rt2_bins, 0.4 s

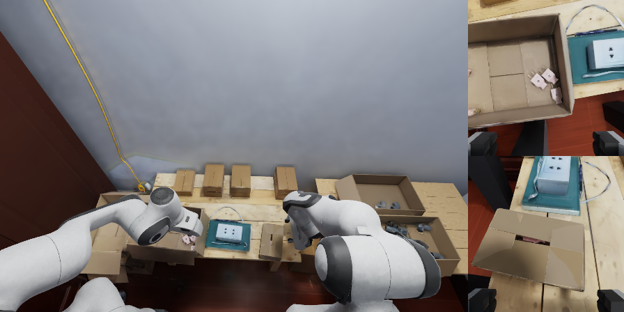R 386 -274 110, -3 45 -89, 100 7 0, 78. L 309 188 231, 1 0 -100, -17 -99 0, 75. Camera -41 -50 1140, 63 3 -77, 5 -100 0

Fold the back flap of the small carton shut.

1 128 128 128 128 128 128 1 128 128 128 128 128 128 1
